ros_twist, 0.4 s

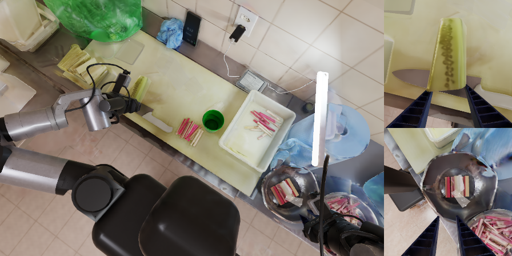R 265 -351 168, 17 29 -94, 87 -50 0, 31. L 281 408 90, 48 12 -87, 25 -97 0, 57. Camera 134 15 962, 21 14 -97, 55 -83 0

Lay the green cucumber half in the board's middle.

right_twist: {linear: {x: 0.000, y: 0.000, z: 0.000}, angular: {x: 0.00, y: 0.00, z: 0.00}}
right_gripper: {position: 0.032}
left_twist: {linear: {x: 0.077, y: -0.120, z: -0.011}, angular: {x: 0.00, y: 0.00, z: 0.00}}
left_gripper: {position: 0.043}
